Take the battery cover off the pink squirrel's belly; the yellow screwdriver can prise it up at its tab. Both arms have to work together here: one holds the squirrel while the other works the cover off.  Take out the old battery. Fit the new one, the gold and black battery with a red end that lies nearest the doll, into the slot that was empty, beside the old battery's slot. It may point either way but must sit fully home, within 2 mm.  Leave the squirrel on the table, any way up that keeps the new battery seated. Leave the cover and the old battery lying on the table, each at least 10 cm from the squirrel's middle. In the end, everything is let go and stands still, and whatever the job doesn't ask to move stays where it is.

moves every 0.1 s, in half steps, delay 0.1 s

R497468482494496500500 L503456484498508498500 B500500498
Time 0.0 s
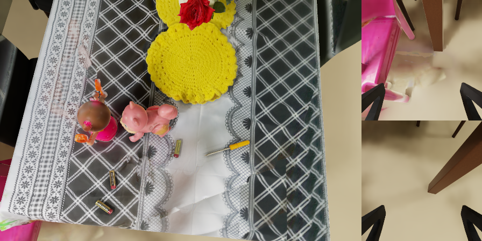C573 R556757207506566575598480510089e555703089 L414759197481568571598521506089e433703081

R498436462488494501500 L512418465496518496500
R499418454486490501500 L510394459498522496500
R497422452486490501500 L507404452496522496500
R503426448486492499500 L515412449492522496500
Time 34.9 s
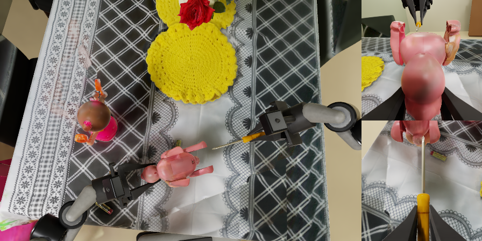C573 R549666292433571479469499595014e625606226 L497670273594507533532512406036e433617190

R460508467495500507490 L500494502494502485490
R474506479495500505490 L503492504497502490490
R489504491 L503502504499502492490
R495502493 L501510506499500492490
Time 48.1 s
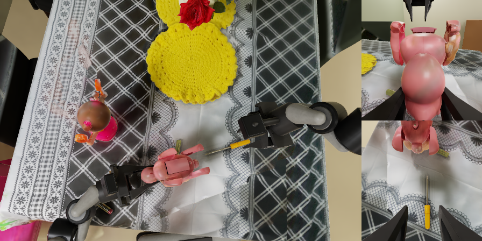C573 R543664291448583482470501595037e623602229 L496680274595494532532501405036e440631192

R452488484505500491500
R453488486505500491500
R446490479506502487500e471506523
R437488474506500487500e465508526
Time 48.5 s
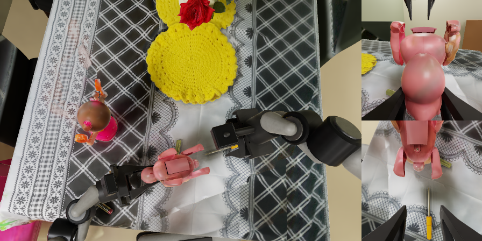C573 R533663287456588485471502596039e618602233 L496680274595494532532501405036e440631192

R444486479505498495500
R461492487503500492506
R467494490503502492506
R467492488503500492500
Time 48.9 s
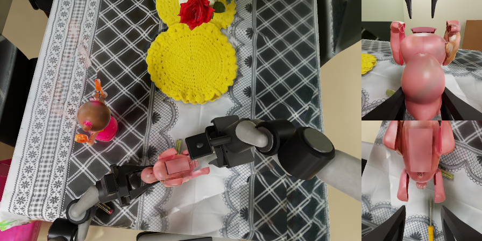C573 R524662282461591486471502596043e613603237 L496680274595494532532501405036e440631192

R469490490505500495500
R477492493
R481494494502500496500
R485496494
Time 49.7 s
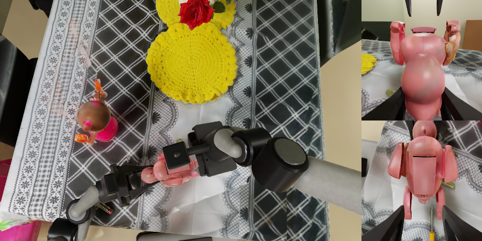C573 R516661279466593488470501596044e606603240 L496680274595494532532501405036e440631192

R496496501
R500496504
hold
hold
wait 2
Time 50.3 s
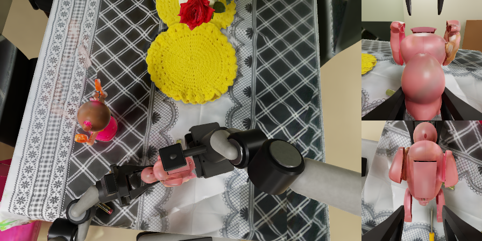C573 R515661278467594489470501595044e605602241 L496680274595494532532501405036e440631192

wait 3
R494516499
R490530499
R487532494
R489528493
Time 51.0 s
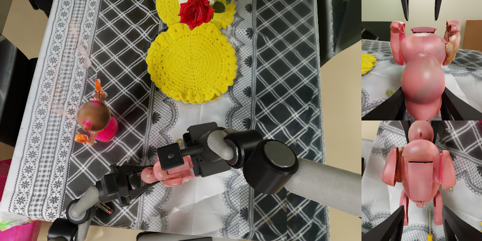C573 R514664279468594490471500596044e604604241 L496680274595494532532501405036e440631192

R489520495
R493518495498500502500
R495510495
R494510497
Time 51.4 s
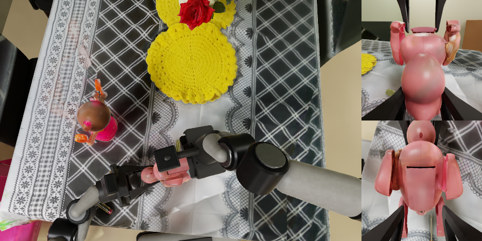C573 R512668279468594490472501596044e603606242 L496680274595494532532501405036e440631192

R492510497
R493512495
R493512493
R495508495
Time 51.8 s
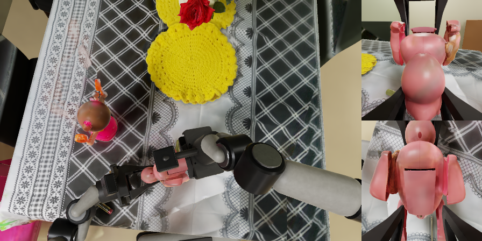C573 R512670279467594490472501596044e602608242 L496680274595494532532501405036e440631192

R494504497500500502495
R496502498500500502495
R497502496500500500492
R498500498500498500492
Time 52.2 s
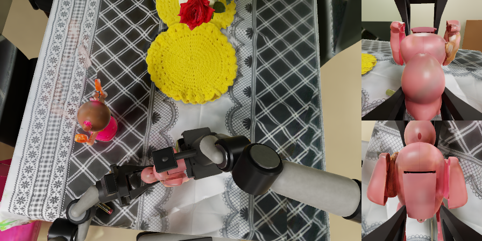C573 R511670279467594490472501596038e602608242 L496680274595494532532501405036e440631192

R499500496500498500492
R500500498500500500492
R500498500500500500492
R500498500500500500492
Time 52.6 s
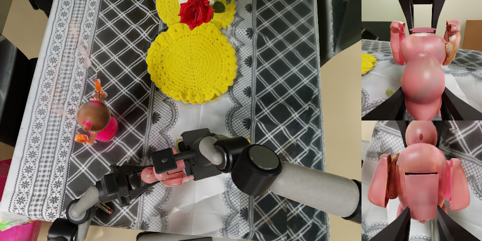C573 R511671278467594490472501596029e601608242 L496680274595494532532501405036e440631192

R500498500500500500495
R500498500500500500495
R500498500500500500506
hold
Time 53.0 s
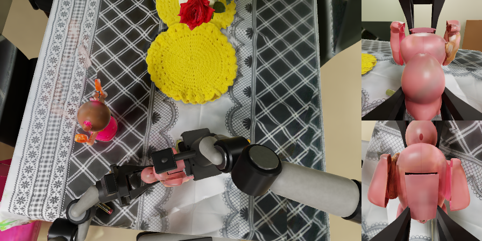C573 R511671278467594490472501596028e602607242 L496680274595494532532501405036e440631192

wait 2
R502492500
R504486500
R523454513500500498500
R539418525502500496500
R550436553507502489500
R553484559506502483500
R551512557502502480500
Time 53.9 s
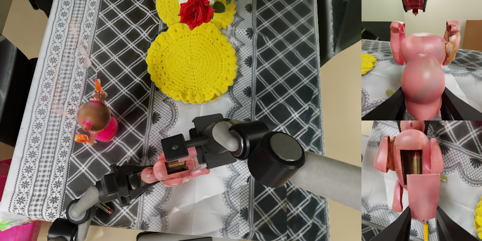C573 R518660285472596493473499596028e604600242 L496680274595494532532501405036e440631192

R529508530501500488500
R522502533503498488500
R531504544504498484500
R545508558504500480500
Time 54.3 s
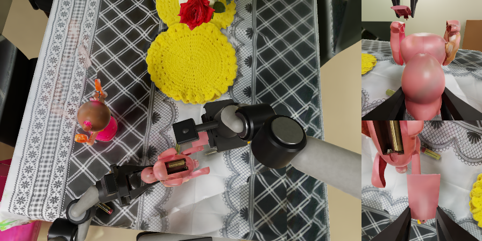C573 R526662294482598495474500596028e603597243 L496680274595494532532501405036e440631192

R528504534503500488500
R524508531503498488500
R531514540504498484500
R543516556504502480500
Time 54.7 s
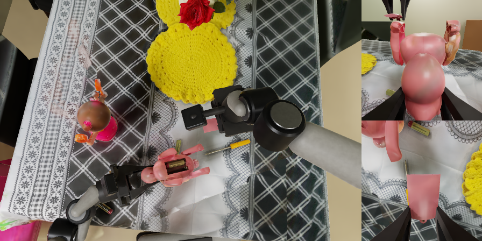C573 R534664303492600498474500597028e600594244 L496680274595494532532501405036e440631192

R526508532501500488500
R513526522501498492500
R517546526501498490500
R526560533501500488500
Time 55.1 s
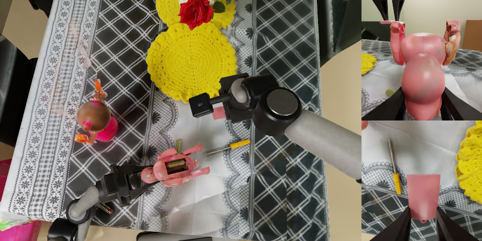C573 R540668311501600501475499597028e596595245 L496680274595494532532501405036e440631192

R518572516499500492500
R501574504
R492578497
R494550497
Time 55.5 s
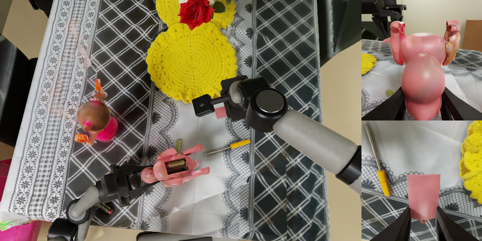C573 R544681315507600501476500597028e591601246 L496680274595494532532501405036e440631192

R496544498
R496542503
R494546499
R495544495
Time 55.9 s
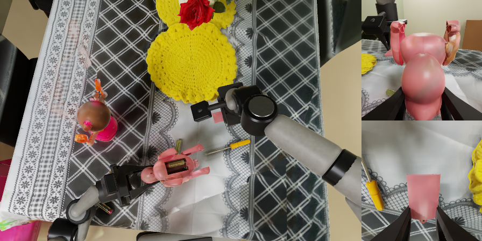C573 R544691315507600501475501597028e589606246 L496680274595494532532501405036e440631192

R494530499
R494516503
R494512503
R496514501
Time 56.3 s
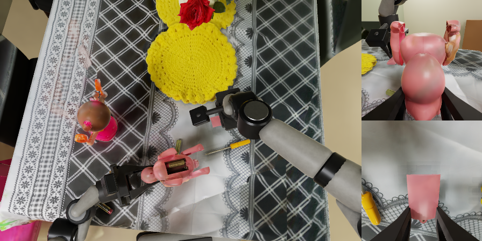C573 R544697314507600500475501597028e587610246 L496680274595494532532501405036e440631192

R496516500
R498516502
R496512503
R496510501
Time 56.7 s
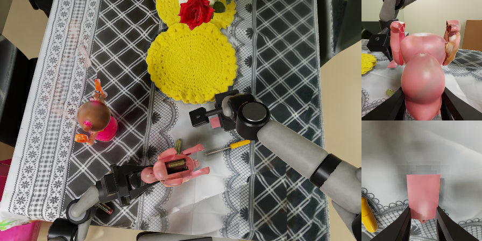C573 R544700314507600500475501597028e586612246 L496680274595494532532501405036e440631192

R496510501
R496506501
R496500501
R496498501
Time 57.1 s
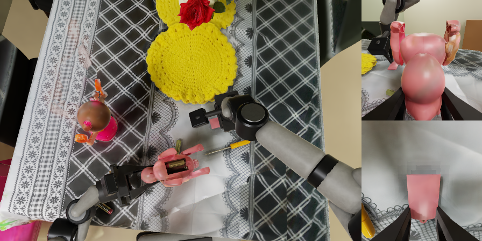C573 R544702314507600500475501597028e585613246 L496680274595494532532501405036e440631192

R496498501
R496498501
R496498501
R496498501
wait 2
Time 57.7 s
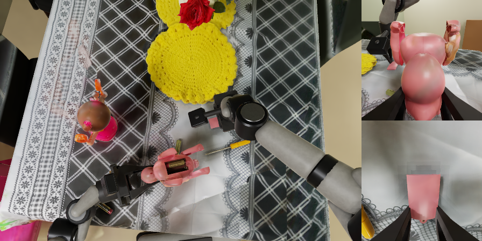C573 R543701315506600501475501597028e585613246 L496680274595494532532501405036e440631192

hold
hold
R502500500500500498516
R500500500500500498516
R500500498500500500511
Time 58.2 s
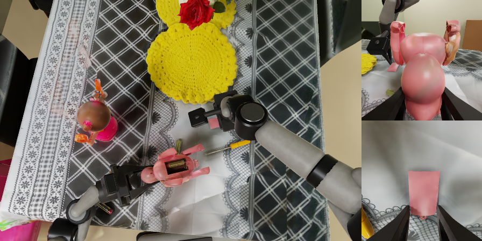C573 R543702315507600501475501597036e585613246 L496680274595494532532501405036e440631192

hold
hold
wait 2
R500454500
R498410500
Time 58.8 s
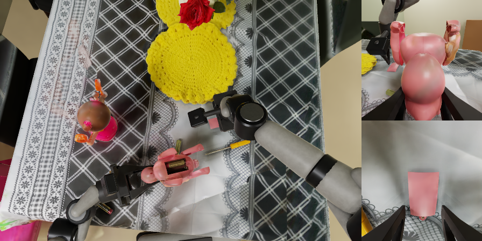C573 R542701314506600501474501597042e585611246 L496680274595494532532501405036e440631192

R503380506
R513380510
R509390495500502500500
R501392488502502502500
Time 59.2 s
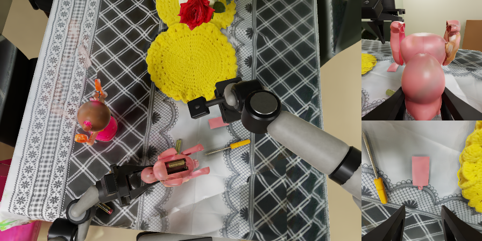C573 R541679315505600502474499597042e591601246 L496680274595494532532501405036e440631192

R484412466502508512500
R470426446503512525500
R464460437502512529500
R473482444505514527500
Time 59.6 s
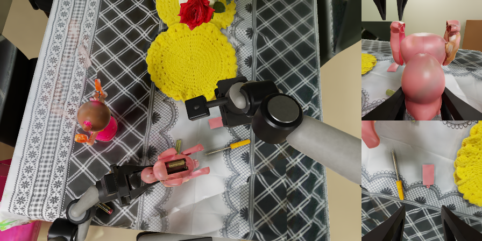C573 R534663306493600504478495597042e599594244 L496680274595494532532501405036e440631192

R481498455501512520500
R478502451499510520495
R468496450503512525495
R473498454501508520500
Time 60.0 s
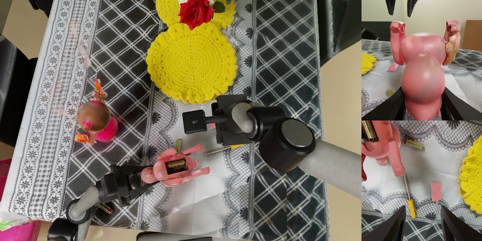C573 R528661296476597508487489599039e607599241 L496680274595494532532501405036e440631192

R476502453501510520500
R470498450503514525500
R472502450499508522500
R474508452499508520500
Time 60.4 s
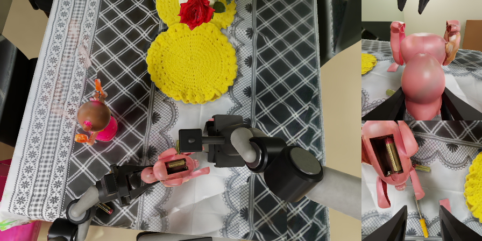C573 R521660286461591512495485599037e611608237 L496680274595494532532501405036e440631192

R476506463502510518500
R471506456500508518500
R482506469499506512500
R486512486499504506495e499512496
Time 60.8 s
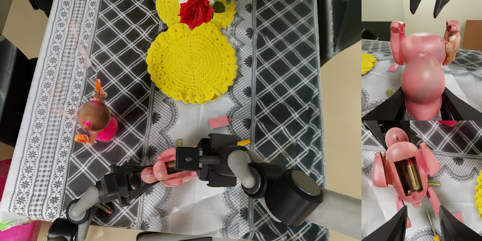C573 R516661279451586515503484599037e613618233 L496680274595494532532501405036e440631192

R488516500500502502495
R488518502
R486514500
R488512499
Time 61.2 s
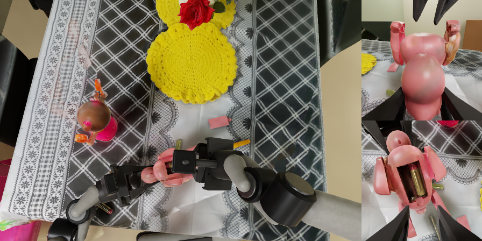C573 R514664278450585516505484599032e612620232 L496680274595494532532501405036e440631192

R488512500
R490512499
R492510499
R492508501
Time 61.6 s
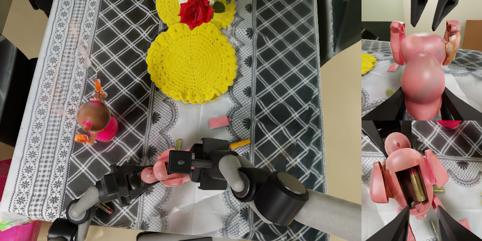C573 R513666279450585516505484599032e610621233 L496680274595494532532501405036e440631192

R494506499
R496502498e502490502
Re504490502
hold
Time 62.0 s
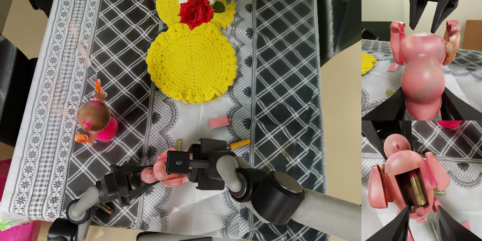C573 R512667278449585516505484599032e610621233 L496680274595494532532501405036e440631192

hold
hold
R496508503500500502500
R489518507
R489522509500502504500
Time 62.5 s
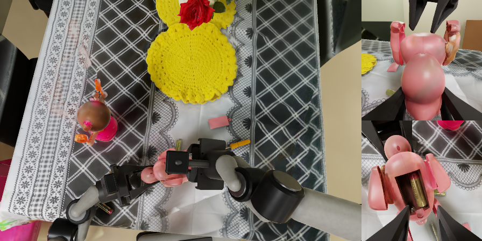C573 R511668279449585516505484599032e609621233 L496680274595494532532501405036e440631192

R485522504
R488518502
R489512505
R488510500
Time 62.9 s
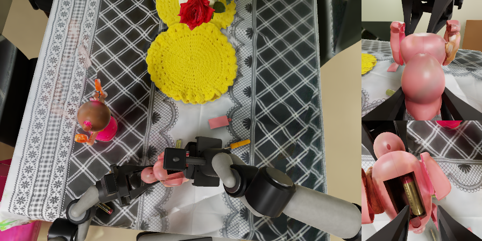C573 R510672281448584516506484599032e608624233 L496680274595494532532501405036e440631192

R490512501
R494506503500500500493
R496500503500500500493
R497496506502496500491
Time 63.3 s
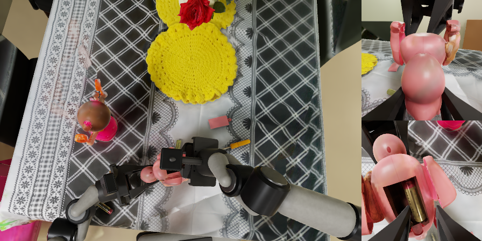C573 R508673281448584516506485599028e607624233 L495680274595494532532501405036e440631192

R499494510504494499495
R499492506513484496490 L502496498
R502488502519476494491 L504498499
R502488498519472496490 L504498497
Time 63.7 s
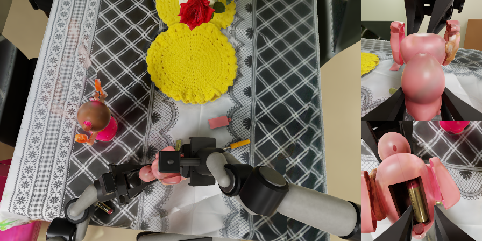C573 R507673281448584516498480598022e607622234 L495680274594494533533501406036e440631192

R506492497517474496492 L504498497
R504496497508486497483 L502498496
R504498497502496498485 L502498498
R502500498500500498487
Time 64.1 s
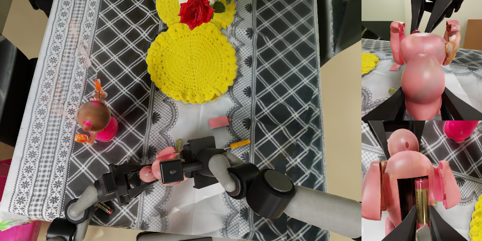C573 R508671281447583517484471594014e610617234 L495680274594494533533501405036e440631192

R500500498500500498487
R500500498500500500487
R504494497
R509488495
R515470492
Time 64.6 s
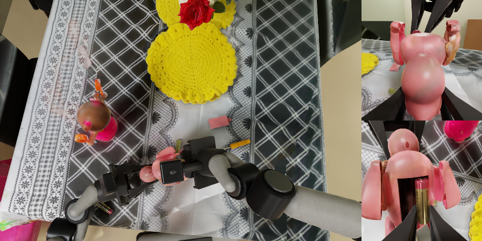C573 R508671280447583517484471594014e610616234 L495680274595494532532501405036e440631192

R521458493
R518468500 L498498504
R509488505 L497498506
R504498500 L498498504
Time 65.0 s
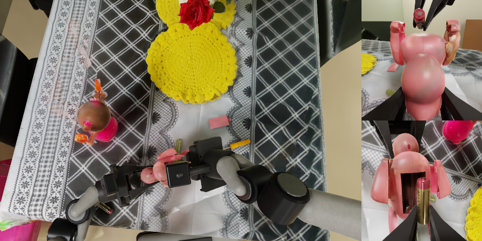C573 R511666279447583517483470594013e613613233 L496680273595494531531501405036e440631192

L498498504
hold
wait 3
R527476511497500496490
R554456521495500491490
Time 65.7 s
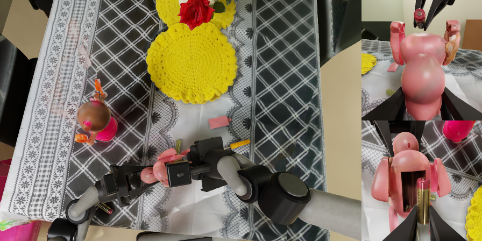C573 R512665278447584514483474595013e614611233 L496680273595494532532501405036e440631192

R562464548500500488490
R553490557498498488490
R547508558494500487490
R545506560496500487490
